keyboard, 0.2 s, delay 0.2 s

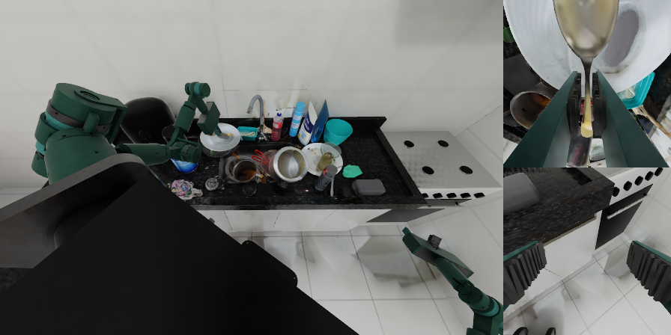R 702 747 142, 41 66 63, 83 1 -55, 80. L -197 684 702, 23 97 9, 22 -15 96, 11. Base. Head 34 56. Camera 846, -1 83 56, 100 1 0

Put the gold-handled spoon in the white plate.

L> f21 w6 i1 x11
